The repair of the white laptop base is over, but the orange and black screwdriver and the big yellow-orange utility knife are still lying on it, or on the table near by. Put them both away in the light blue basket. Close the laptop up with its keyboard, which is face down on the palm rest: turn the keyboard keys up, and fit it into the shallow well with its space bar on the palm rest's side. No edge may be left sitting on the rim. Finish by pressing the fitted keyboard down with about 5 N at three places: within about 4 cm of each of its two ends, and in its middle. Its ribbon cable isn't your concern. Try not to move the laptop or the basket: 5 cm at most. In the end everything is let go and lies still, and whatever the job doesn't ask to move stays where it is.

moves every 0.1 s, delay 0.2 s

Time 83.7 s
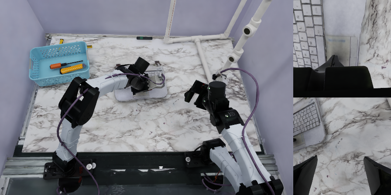C561 R561703366491557582593534487088 L502733389544586527514523404000

L506498504
L505498504
L503498503
L503499503
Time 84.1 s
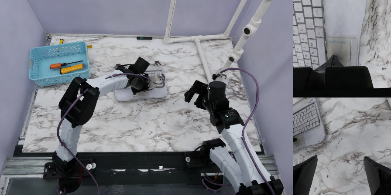C561 R561703366491557582593534487088 L503733389546585527513523404000

L502499503
L501499503
L500499502
L499499502
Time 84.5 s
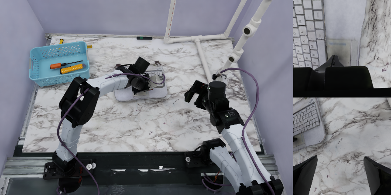C561 R561703366491557582593534487088 L504733389547584527513523404000

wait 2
L499499503
L499499506
L498499509
L498499510
L495499510
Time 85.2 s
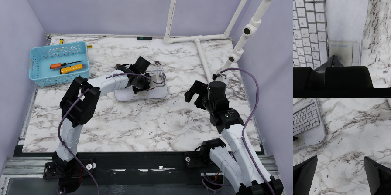C561 R561703366491557582593534487088 L505733391547584527513523404000

L493499510
L492500506
L492500506
L492500507
